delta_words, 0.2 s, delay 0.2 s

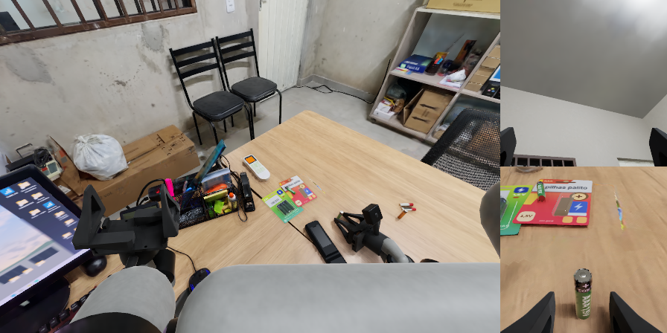R 278 583 332, -51 30 81, 85 0 53, 36. L -180 230 175, 18 -95 26, 95 23 19, 89. Base. Camera 602, -2 72 70, 100 2 0

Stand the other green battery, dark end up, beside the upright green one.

R left 6 up 28 near 12 ccw 1 tipleft 1 L right 0 tipaway 0 B500500500
